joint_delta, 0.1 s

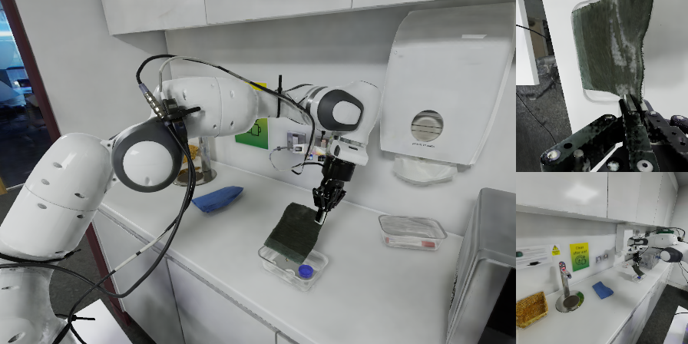R joints -13 39 -15 -59 6 76 71, 590 -240 159, -35 9 -93, 93 -10 -36, 5. Camera 48 -543 578, 65 63 -42, 68 -73 -4

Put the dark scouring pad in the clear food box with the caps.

R490519502535502486484495
